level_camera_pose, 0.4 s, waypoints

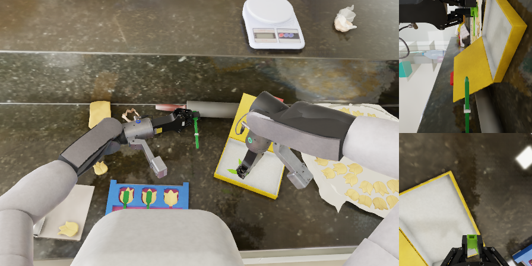R 194 772 411, -2 100 -1, -69 -2 -73, 14. L 61 760 584, 93 0 36, 0 100 0, 2. Camera 846, 7 82 57, 100 -9 0
R548693353498600499431498427014 L515690396593500536500600500002

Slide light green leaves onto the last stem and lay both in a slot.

R530689353499600500404500470000 L515690396593500536500600500000
